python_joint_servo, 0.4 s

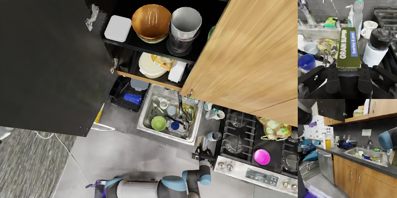R joints -251 -34 99 -182 -40 -56, 526 -536 301, 81 -3 -58, -4 -100 0, 32. Camera 444 -122 1686, 26 6 -96, 20 -98 -1
arm.servo_j([-4.378, -0.585, 1.725, -3.183, -0.705, -0.975])
arm.gripper.move(0.032)

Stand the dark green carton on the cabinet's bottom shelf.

arm.servo_j([-4.381, -0.591, 1.726, -3.184, -0.703, -0.976])
arm.gripper.move(0.000)
